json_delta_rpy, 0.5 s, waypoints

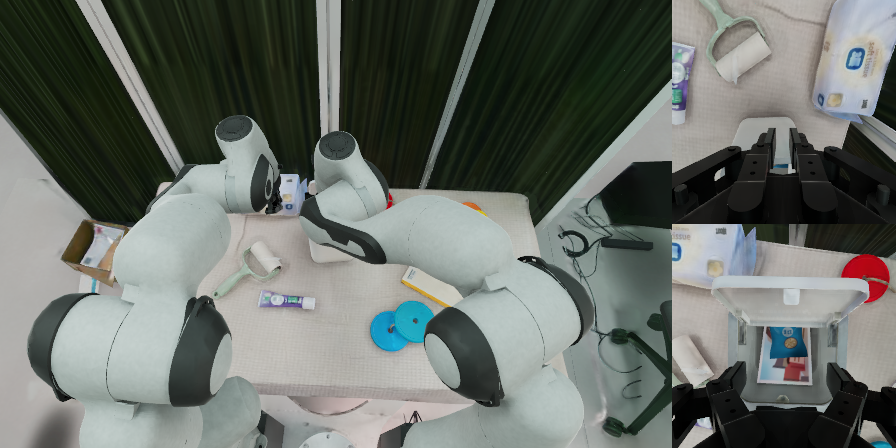R 541 44 221, 17 3 -99, 19 -98 0, 71. L 537 185 241, 13 -12 -98, 98 18 11, 14. Camera -22 4 1163, 48 3 -88, 8 -100 1

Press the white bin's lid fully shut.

{"right": {"position": {"x": 5.4, "y": 1.0, "z": 17.5}, "rotation": {"roll": -0.7, "pitch": 2.4, "yaw": 1.5}, "grip": 0.37}, "left": {"position": {"x": -0.1, "y": 8.2, "z": 7.5}, "grip": 0.17}}
